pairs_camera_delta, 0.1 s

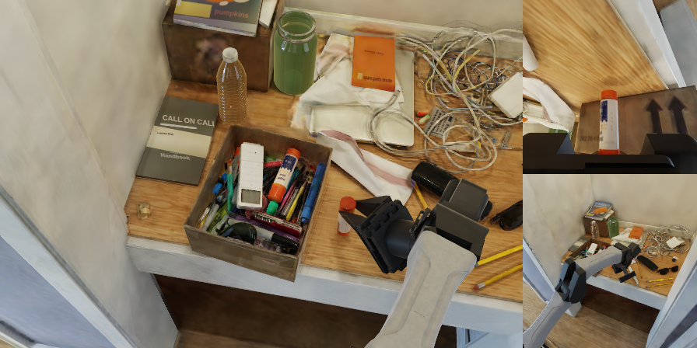R 149 58 804, -42 -4 91, -74 59 -32, 23. Camera 816, 0 -54 -84

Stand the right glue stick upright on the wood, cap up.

position x=+3 y=+4 z=+2 rotation rx=-1.2 ry=-2.6 rz=+4.2 grip=-23
